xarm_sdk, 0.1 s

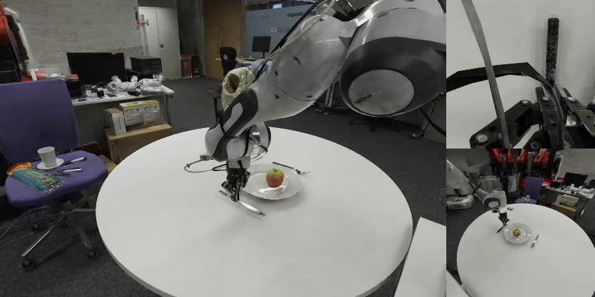R 650 11 26, 1 0 -100, 1 -100 0, 10. Camera 183 556 560, 63 -65 -43, -72 -69 -1
arm.set_servo_cartesian([650.2, 10.6, 25.8, -179.9, -0.6, 0.7])
arm.set_gripper_position(98)

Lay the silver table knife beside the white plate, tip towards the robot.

arm.set_servo_cartesian([660.4, 12.9, 16.4, -179.9, 0.1, 0.0])
arm.set_gripper_position(0)
